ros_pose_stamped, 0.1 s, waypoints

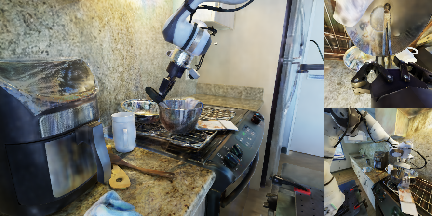R 686 -183 155, 39 23 -89, -30 95 11, 57. Camera 220 542 335, 52 -82 -25, -84 -54 0
pose: {position: {x: 0.6864, y: -0.1830, z: 0.1548}, orientation: {x: -0.134, y: 0.963, z: 0.087, w: 0.217}}
gripper: {position: 0.0573}

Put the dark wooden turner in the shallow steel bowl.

pose: {position: {x: 0.6779, y: -0.1884, z: 0.1757}, orientation: {x: -0.131, y: 0.963, z: 0.087, w: 0.217}}
gripper: {position: 0.0571}
